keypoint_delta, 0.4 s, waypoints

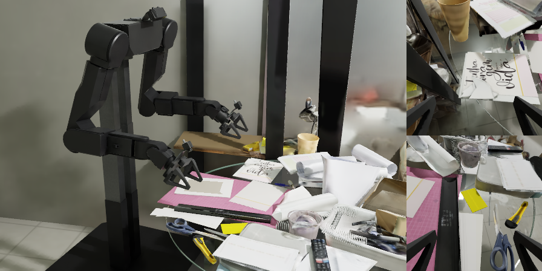R -34 681 1400, 75 51 -42, -40 -16 -90, 99. L 171 679 1895, 76 57 -32, -39 1 -92, 99. Base. Camera 813, 0 34 94, 100 0 0

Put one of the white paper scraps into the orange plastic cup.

R500500500498499496502501504 L500500500502500504499500496 B519499500
